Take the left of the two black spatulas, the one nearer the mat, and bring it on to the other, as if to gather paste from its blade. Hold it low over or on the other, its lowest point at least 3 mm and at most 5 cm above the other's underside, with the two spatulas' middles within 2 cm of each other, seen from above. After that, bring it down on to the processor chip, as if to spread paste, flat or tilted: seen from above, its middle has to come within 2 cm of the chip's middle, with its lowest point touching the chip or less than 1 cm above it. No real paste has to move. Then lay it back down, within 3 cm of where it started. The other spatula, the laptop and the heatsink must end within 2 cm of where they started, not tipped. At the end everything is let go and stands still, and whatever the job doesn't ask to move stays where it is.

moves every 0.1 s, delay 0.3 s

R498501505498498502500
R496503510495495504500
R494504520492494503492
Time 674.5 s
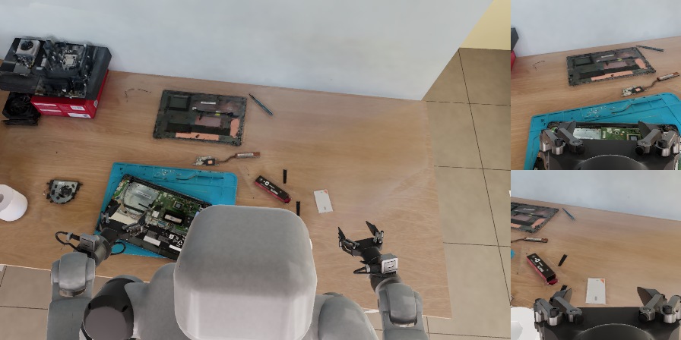C566 R577784330484559579598498521090e582717182 L408783342523557578595503469089e401742197

R491506526490495501492
R483506534488495500486e564503564
R478510538486495500490e573488585
R474513537484494498486
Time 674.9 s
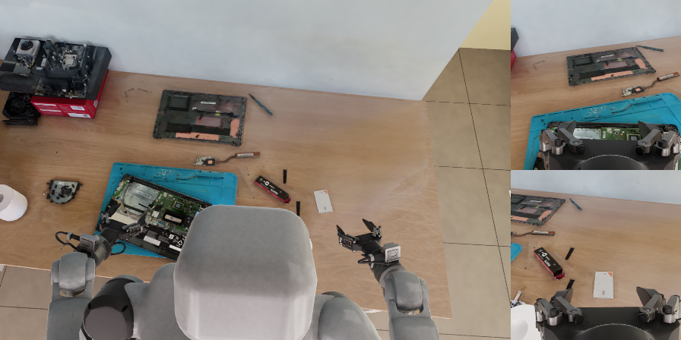C566 R575788335477567570597506525084e595719194 L408783342523557578595503469089e401742197

R474514535483495497490
R473515534483494495486e543442625
R474517534483495494491
R476518533483497493487
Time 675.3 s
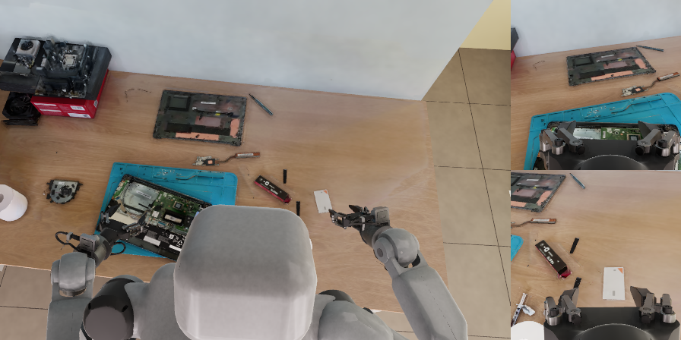C566 R567794349474581552596516524068e618710227 L408783342523557578595503469089e401742197

R478519531483497491491
R476521528482498491486
R474522529482500492490
R473523528482501491486e429473595
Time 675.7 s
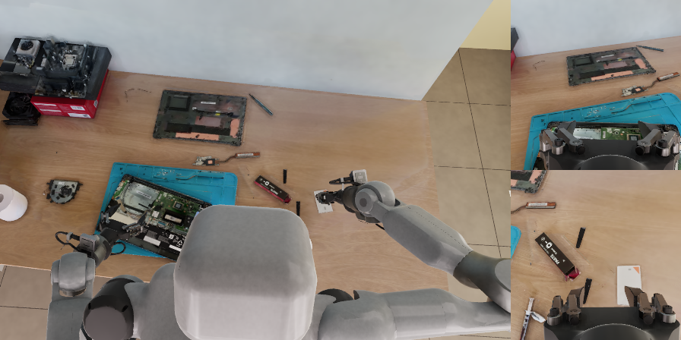C566 R558801361477593530596518520053e623687275 L408783342523557578595503469089e401742197

R472524527482502491490e420483585
R473525527489502492486
R472527527497502494490
R471529519499503496492
